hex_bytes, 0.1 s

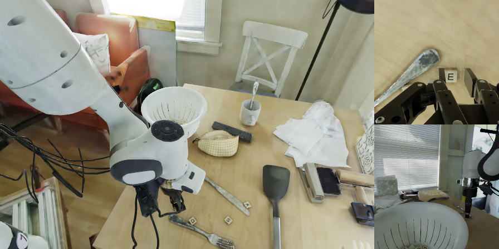R -55 656 310, -1 100 0, -39 -1 92, 30. Camera 688, -2 70 72, 100 2 0

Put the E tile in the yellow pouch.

7FE7FE813800800800A7A
